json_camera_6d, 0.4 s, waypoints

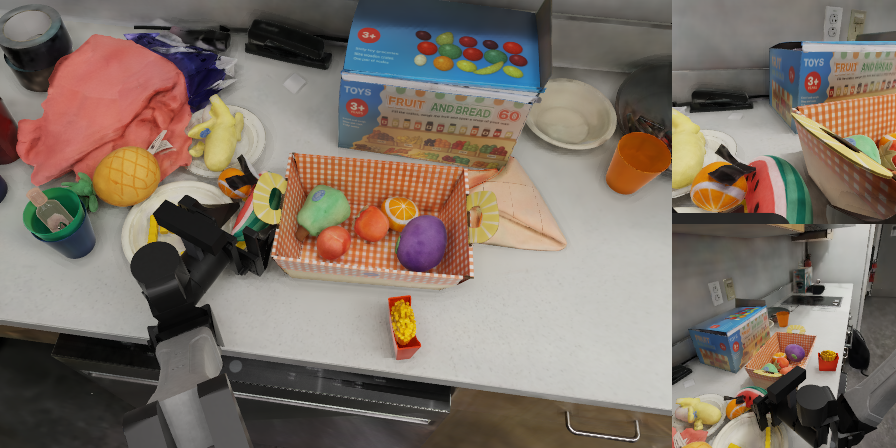R -123 -6 851, 51 -73 46, 86 43 -27, 72. Camera 769, 0 -51 -86
{"arm": {"position": [-0.123, -0.006, 0.851], "rotation": [-0.003, -0.533, -0.846, 0.861, 0.429, -0.274], "gripper": 0.072}}

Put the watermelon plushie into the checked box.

{"arm": {"position": [-0.124, -0.007, 0.852], "rotation": [-0.008, -0.534, -0.845, 0.861, 0.426, -0.277], "gripper": 0.071}}
